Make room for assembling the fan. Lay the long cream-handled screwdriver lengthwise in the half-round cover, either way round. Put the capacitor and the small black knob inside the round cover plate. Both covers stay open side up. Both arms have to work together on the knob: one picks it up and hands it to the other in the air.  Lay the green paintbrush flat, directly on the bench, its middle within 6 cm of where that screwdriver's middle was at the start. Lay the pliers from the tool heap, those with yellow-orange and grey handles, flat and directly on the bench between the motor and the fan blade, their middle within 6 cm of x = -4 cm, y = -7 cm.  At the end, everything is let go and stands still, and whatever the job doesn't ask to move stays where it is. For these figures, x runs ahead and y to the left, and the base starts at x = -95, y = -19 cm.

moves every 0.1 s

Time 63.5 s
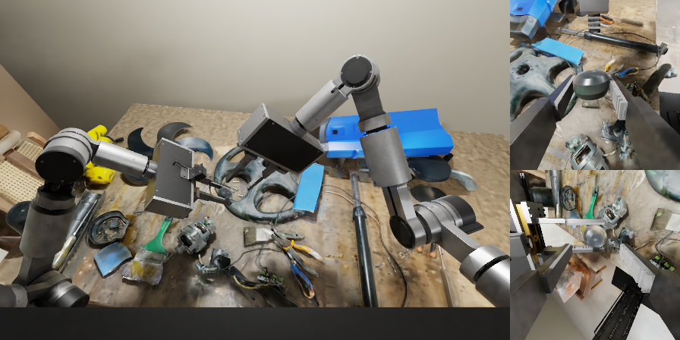C549 R495608333436576490576565512051e574595300 L489620333576564512516501401034e404619283 E500548

R503496501
hold
hold
L496502505499497499490e499503496
L486510519496488496490e497511484
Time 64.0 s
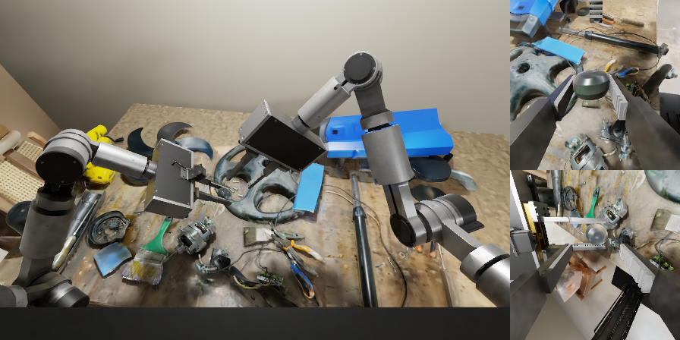C549 R495607333436576490575565512051e574595300 L488621335576563515520499402034e404621280 E500548

L468522536494476493490e494520468
L445536545493466492490e493526454
L418551545491459494490e492526442
L393564535491456498490e491523435
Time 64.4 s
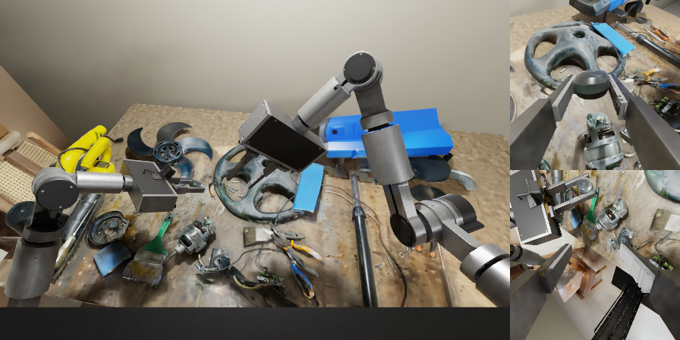C549 R495607333436576490575565512051e574595300 L460638354565559547566485427034e401630260 E500548

L370571517493454503490e491518428
L359569495494456507490e492511427
L362557476495462511490e493504434
L377543463497469513490e494499442
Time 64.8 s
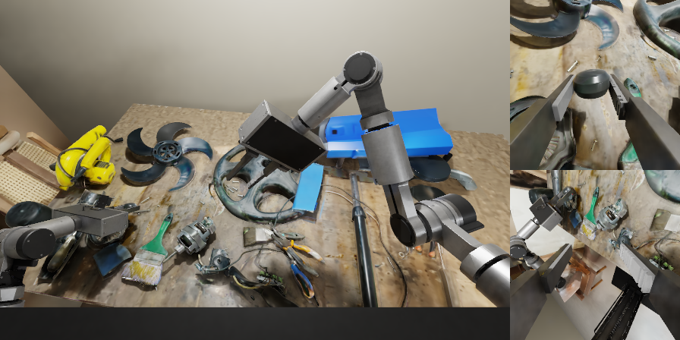C549 R495607333436576490575565512051e574595301 L402663351520568570598491480034e398635233 E500548

L406527463498478512490e496496455
L444514475498488507490e497497474
L479505490499496502490e499499491
L497501498
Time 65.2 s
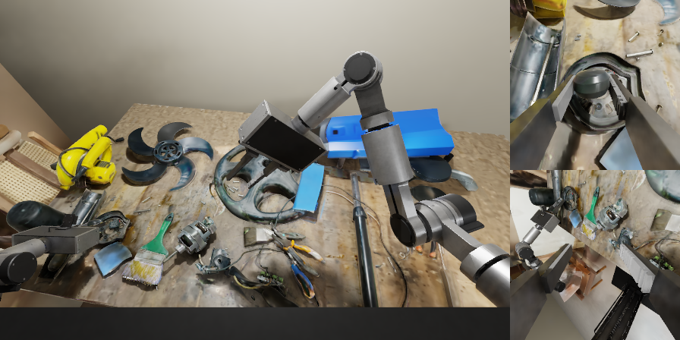C549 R495607333436576490575565512051e574595300 L381669342503571571600499497034e397634222 E500548

hold
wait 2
L500505500
L500510500
L500512499
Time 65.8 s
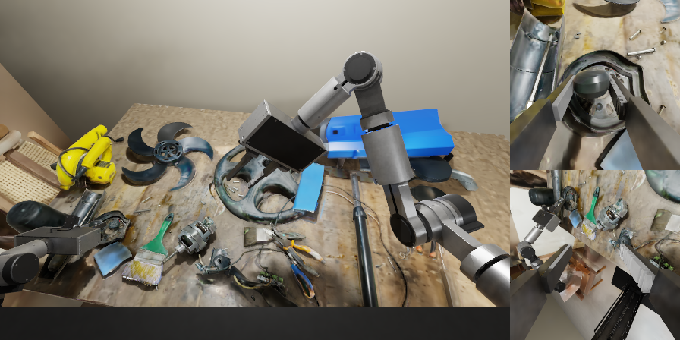C549 R495607333436576490575565512051e574595300 L381670343503571571600499497034e398634222 E500548

L500512499
L500512500
L500512500
L500509500
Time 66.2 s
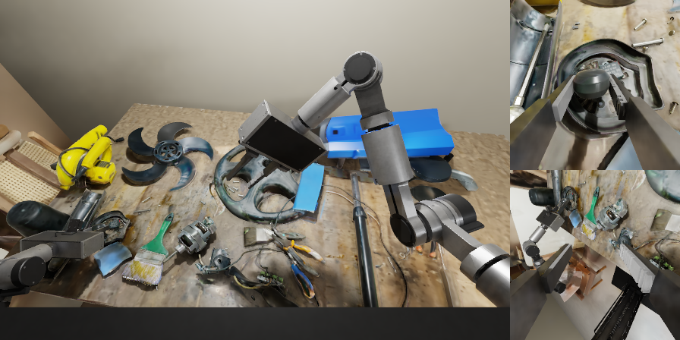C549 R495607333436576490575565512051e574595300 L381676343503571571600499497034e399634221 E500548

L501507500
L501504500500500500517
L500501500500500500517
L500499500501500501513
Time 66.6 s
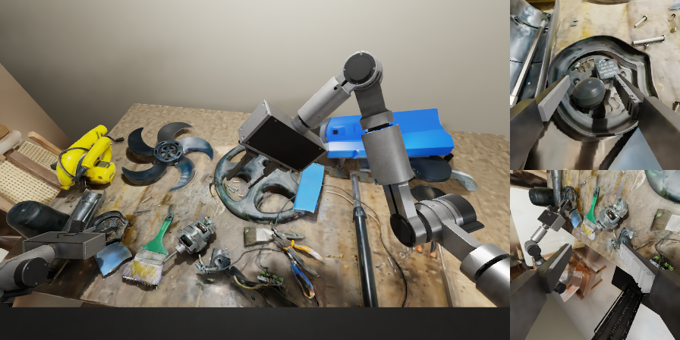C549 R495607333436576490575565512051e574595300 L381677343503570571600499497049e399634221 E500548

hold
hold
hold
hold
L500494498
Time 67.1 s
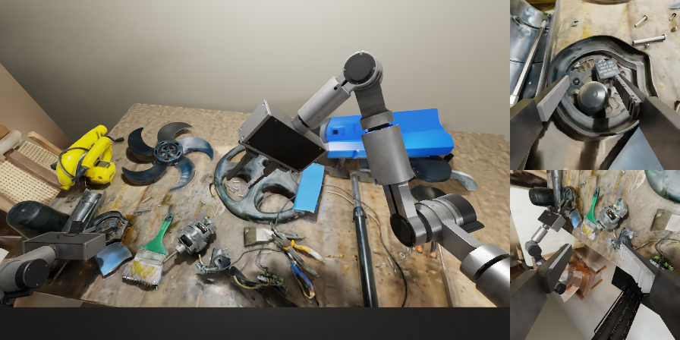C549 R495607333436576490575565512051e574595300 L381677342502570571600500497050e399634220 E500548

L500487496
L500479493
L499473490
L499462492500500500510
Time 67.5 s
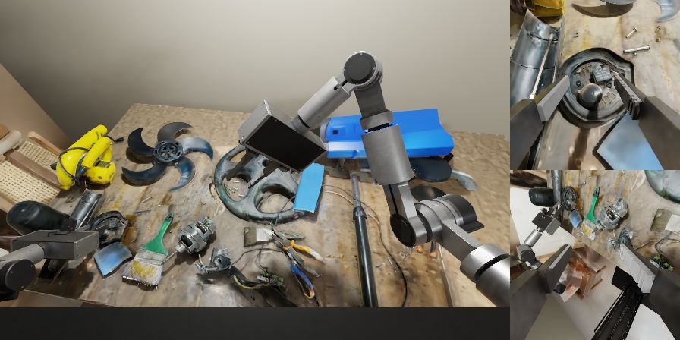C549 R495607333436576490575565512051e574595300 L382667339503570571600500496053e398633220 E500548

L500455494500500500510
L500451496
L500451497
L500451497
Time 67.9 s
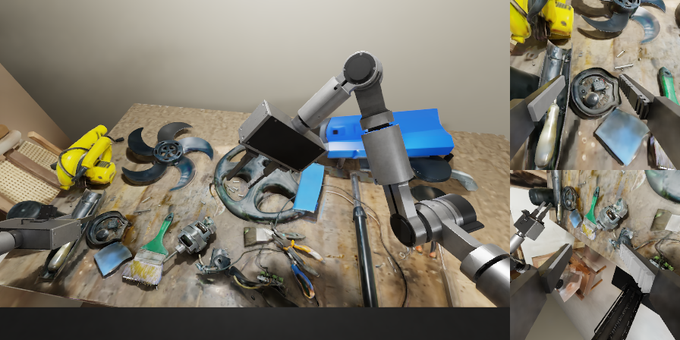C549 R495607333436576490575565512051e574595300 L382649337503571571600499496060e392632225 E500548

L499452497
L499471499
L500492500
L500501500
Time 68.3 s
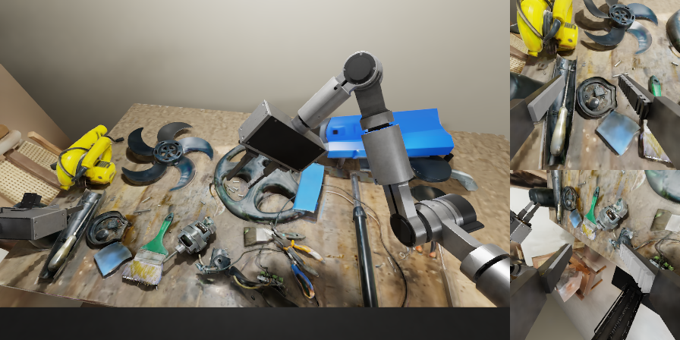C549 R495607333436576490575565512051e574595300 L381636336502570571600500496060e385631232 E500548

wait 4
R503503504503500500500e504503500
R512513516510499499500e515508500
R525526529518498496500e530515500
R538538535525496492500e544521498
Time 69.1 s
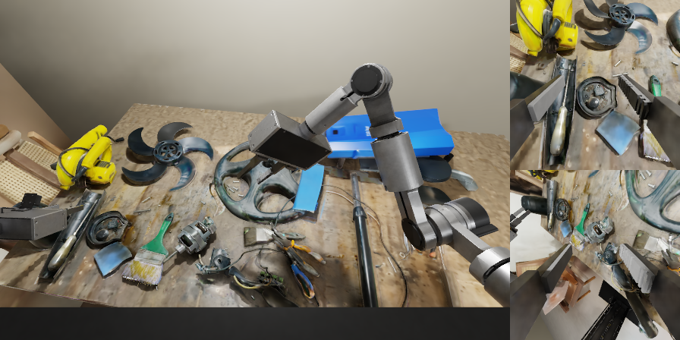C549 R502615342440580504577557527051e583600300 L381636336502570571600500496060e386631232 E500548

R546546531529491489500e554524493
R551555522530486486500e562525487
R553564505528481483500e567524479
R549567487524477482500e566519474
